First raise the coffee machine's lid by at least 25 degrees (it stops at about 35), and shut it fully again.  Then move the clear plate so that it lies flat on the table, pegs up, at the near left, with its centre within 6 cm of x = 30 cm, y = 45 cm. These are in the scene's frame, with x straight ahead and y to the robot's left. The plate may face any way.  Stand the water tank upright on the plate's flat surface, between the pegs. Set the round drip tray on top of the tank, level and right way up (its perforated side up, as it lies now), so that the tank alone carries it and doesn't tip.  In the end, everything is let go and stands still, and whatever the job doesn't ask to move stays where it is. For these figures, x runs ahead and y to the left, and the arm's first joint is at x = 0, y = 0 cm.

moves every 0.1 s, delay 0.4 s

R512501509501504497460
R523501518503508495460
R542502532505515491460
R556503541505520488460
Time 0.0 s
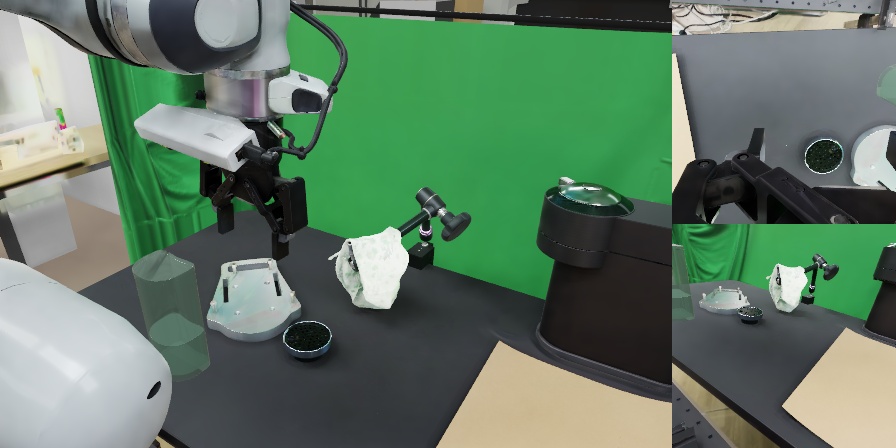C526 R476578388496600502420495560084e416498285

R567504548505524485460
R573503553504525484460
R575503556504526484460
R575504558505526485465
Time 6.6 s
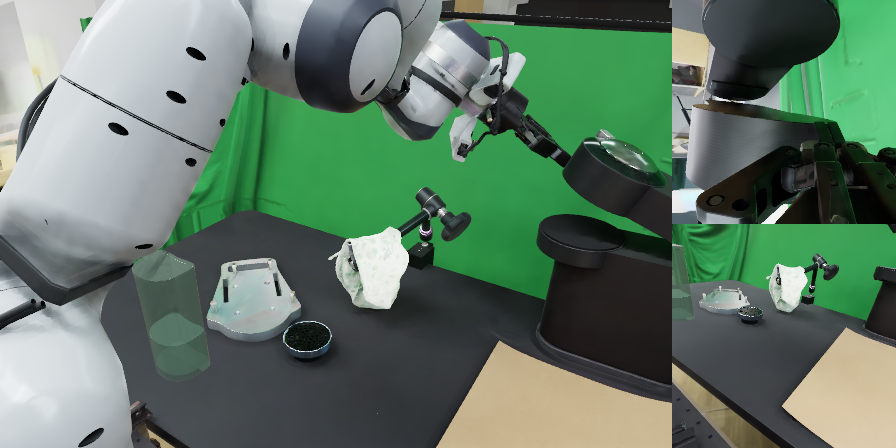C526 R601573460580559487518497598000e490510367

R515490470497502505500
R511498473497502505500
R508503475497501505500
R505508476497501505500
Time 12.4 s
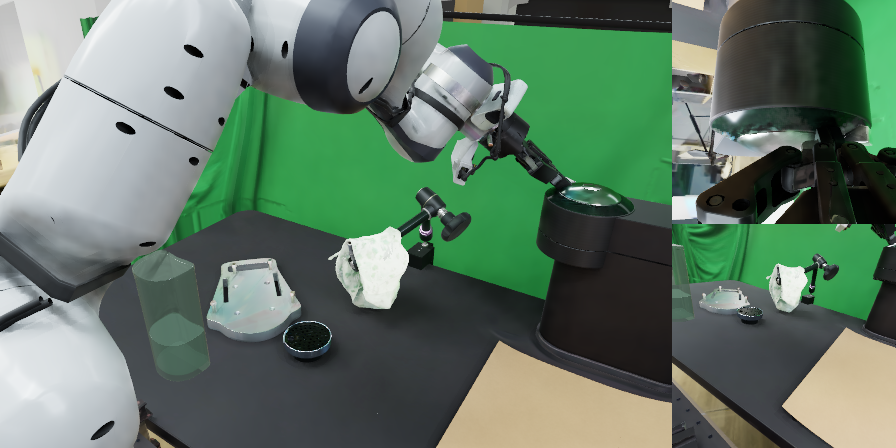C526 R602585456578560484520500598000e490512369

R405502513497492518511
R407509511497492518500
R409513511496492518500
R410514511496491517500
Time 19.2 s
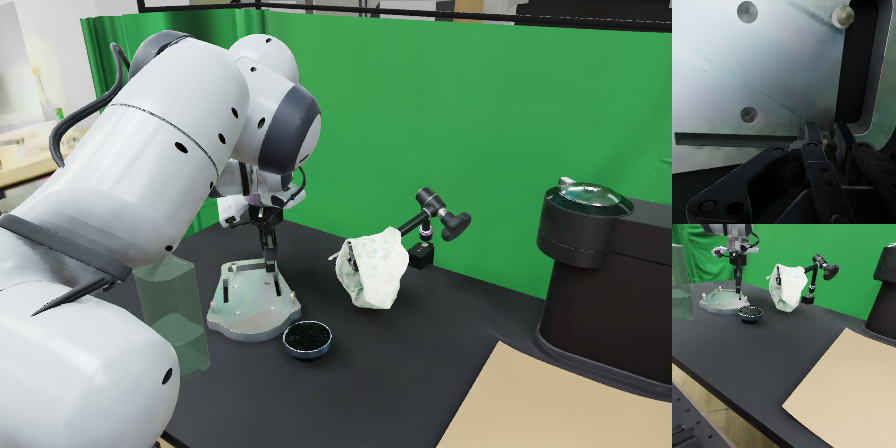C526 R463654503501600500477501597013e471535396

R499501497
R499501497
R499495497
R499490497
R499490497
R499490498
R500490499
R500490500
R500490500
R500490500
R500490500
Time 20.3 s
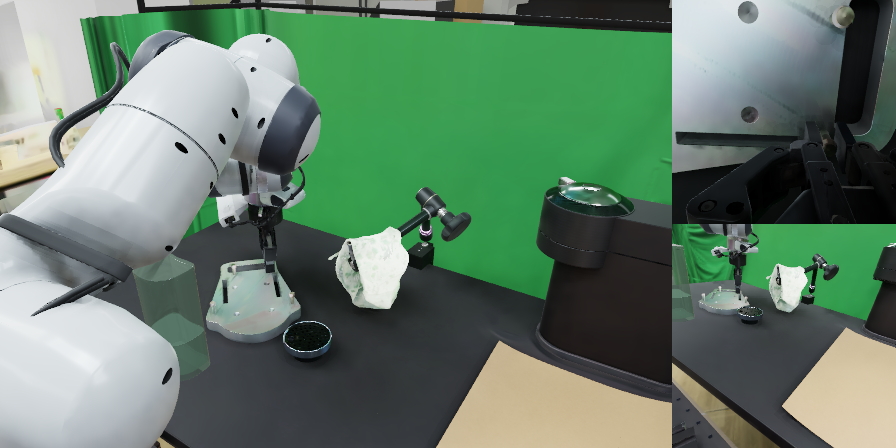C526 R463654502501600499477502597013e471535396

R500490501
R501490501
R501490501
R501491501
R501492501
R501494501
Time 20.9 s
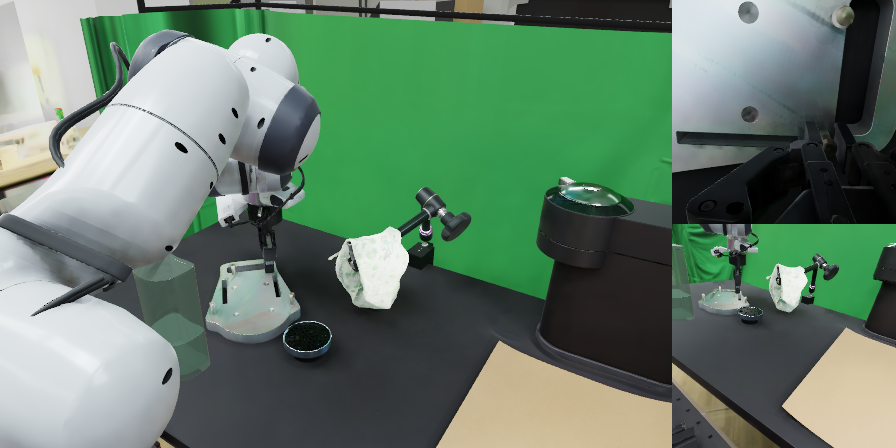C526 R463654502501600498477502597013e471534396

R501496502
R500498502
R499500502
R499501502
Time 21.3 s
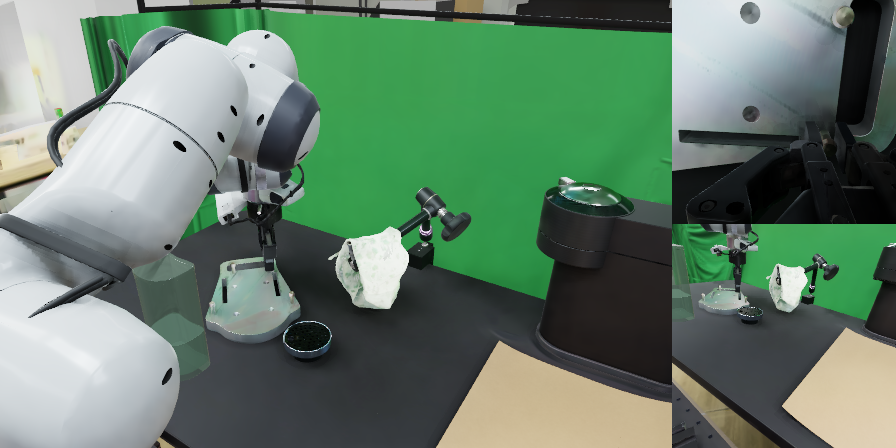C526 R463653501501600498477502597013e471533396

R499501502
R499501502
R492501504501496501490
R485501505501492501490
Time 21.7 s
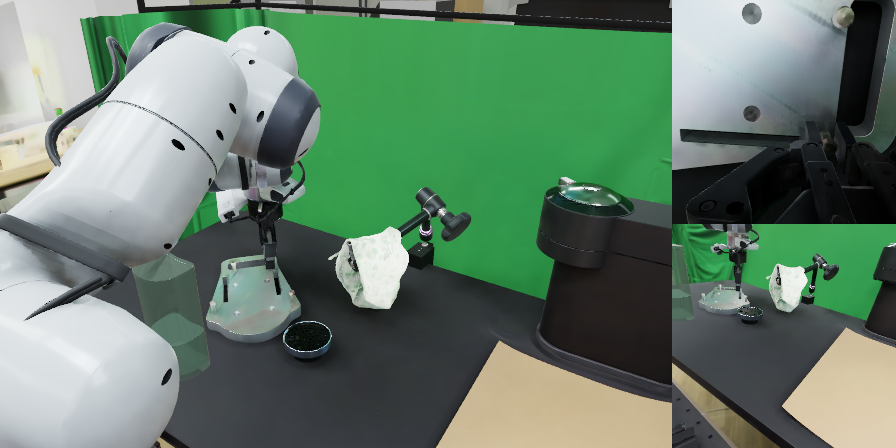C526 R464652501501600498478502597013e471533396

R475502508501486501490
R467502510500482501490
R463503511500479500490
R462504512500478499490
R463505513500478499490
R465506514500478499490
R467507514500478498490
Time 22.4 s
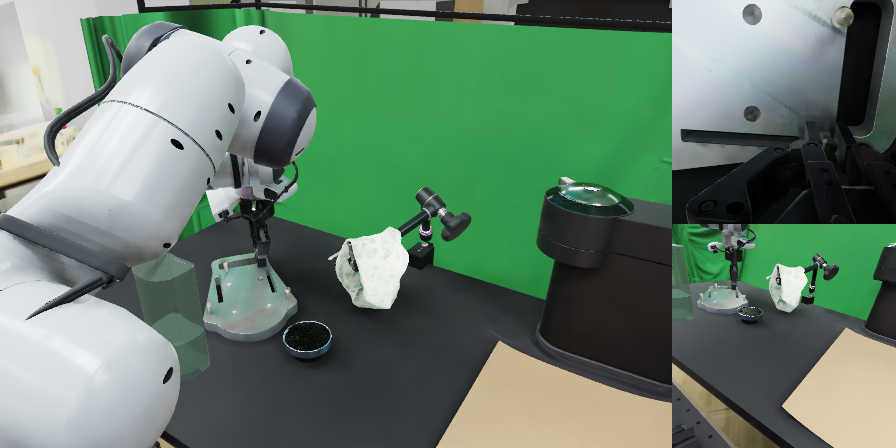C526 R457651502500600499467501594013e469532396

R468508514500477498490
R469509514500477498490
R469509513501477498490
R470509512501477498490
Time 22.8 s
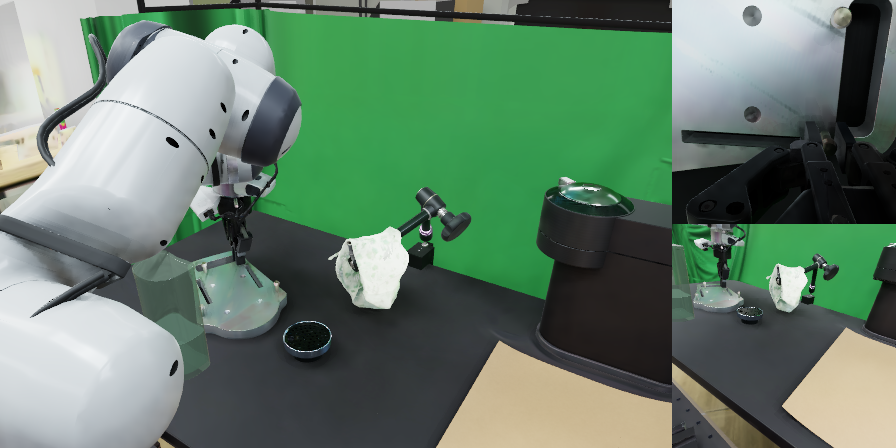C526 R444650503499600499448500586013e465533397

R470509511501477498490
R470509510501477498490
R469510509501478498490
R469510507501478497490
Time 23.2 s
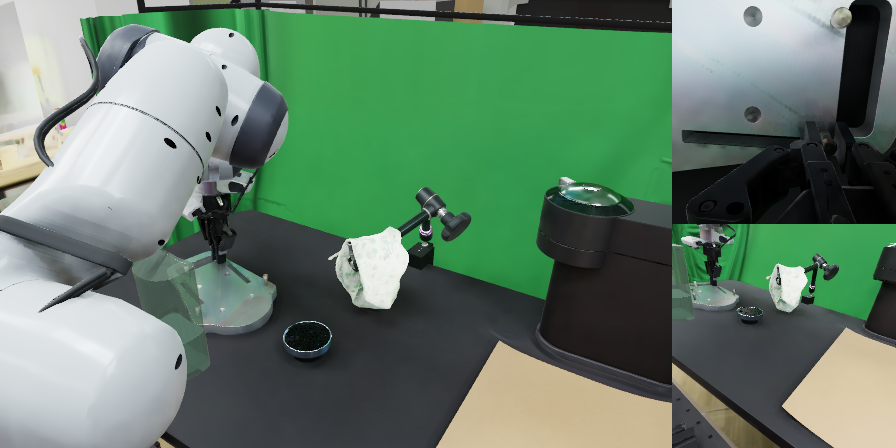C526 R433650504499600498432500573013e461534399

R469510505501478497490
R469510503502477498490
R469509501502477498490
R470509498502477498490
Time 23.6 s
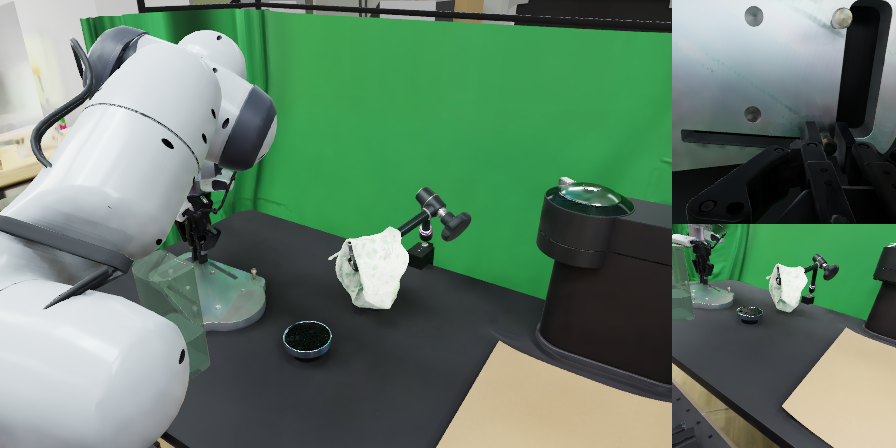C526 R422650503499600498418500558013e457535400

R471509495501478498490
R471509492501478498490
R471509490502477498490
R472508488502477498490
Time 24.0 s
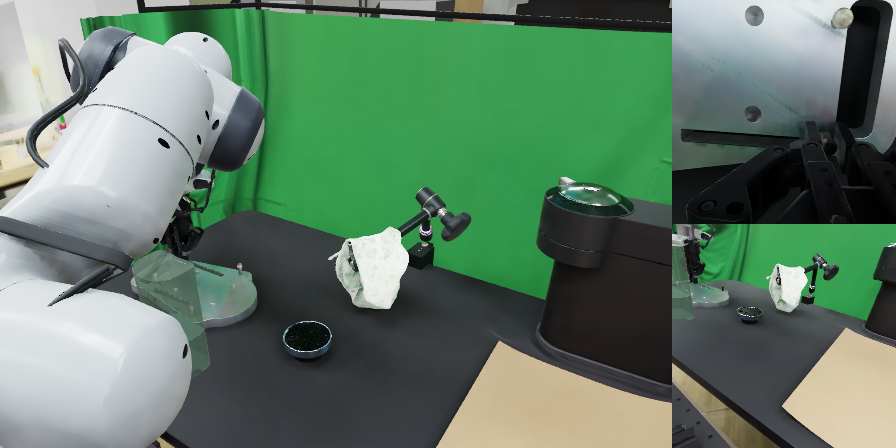C526 R412650501499600498408500540013e454535401

R472507486502477498490
R474506484503477498490
R474504483503477499490
R476502481503477499490
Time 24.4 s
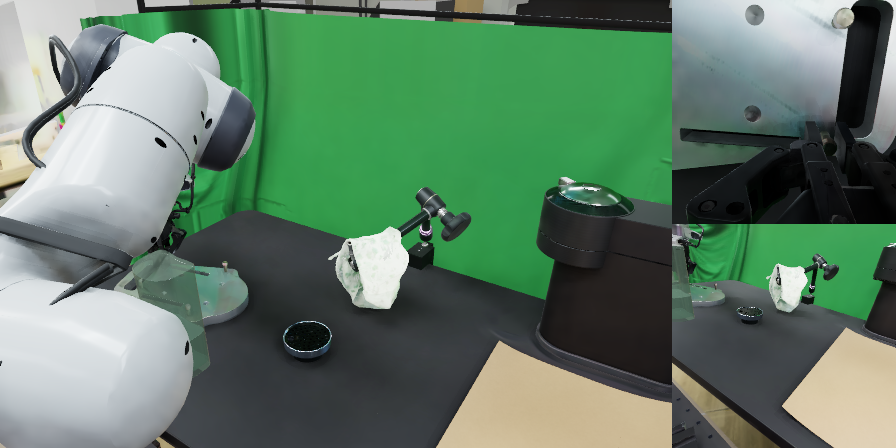C526 R402650497499600498402500521013e451535401

R477501479503477499490
R479501477504477499490
R481500476504476499490
R483500474504476499490
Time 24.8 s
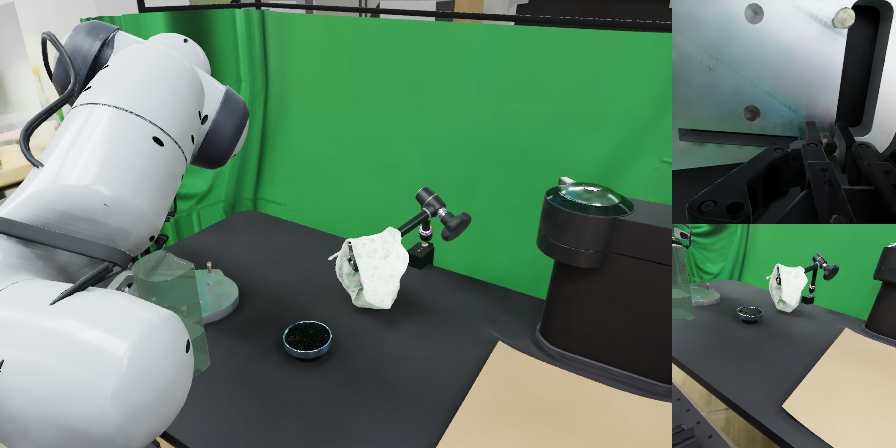C526 R393652491500600497400500501013e449534401

R485499472504476499490
R488499471504476499490
R490498470504476500490
R494497469504476500490
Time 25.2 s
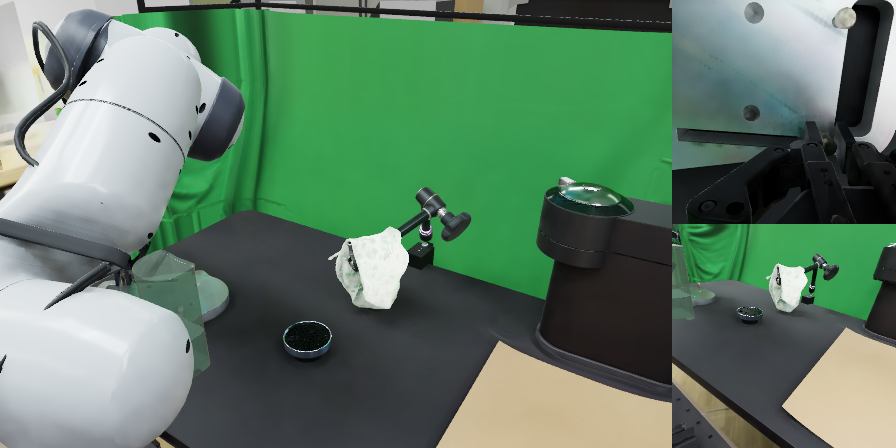C526 R386652482500600497402499481013e449531399

R496497469504476500490
R498497468504476500490
R500497468504476500490
R501496479504482500490
